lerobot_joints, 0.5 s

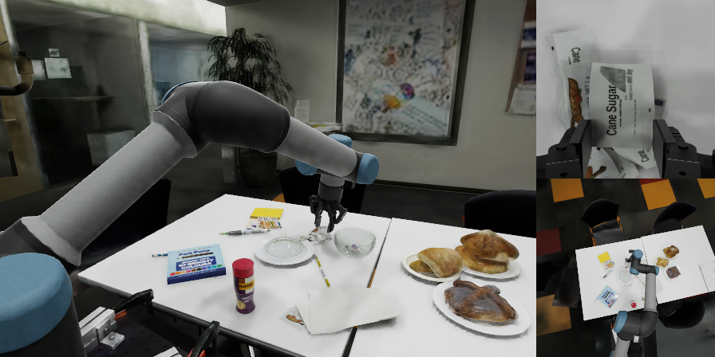R joints -194 -32 56 -113 -81 -8, 830 -24 52, 2 16 -99, -10 -98 -16, 37. Camera -107 -450 517, 79 55 -28, 56 -83 -3
{"j1.pos": -193.8, "j2.pos": -31.7, "j3.pos": 56.5, "j4.pos": -113.5, "j5.pos": -80.5, "j6.pos": -8.0, "grip.pos": 44}

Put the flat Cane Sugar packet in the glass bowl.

{"j1.pos": -197.7, "j2.pos": -39.1, "j3.pos": 61.8, "j4.pos": -113.2, "j5.pos": -89.5, "j6.pos": 16.0, "grip.pos": 32}
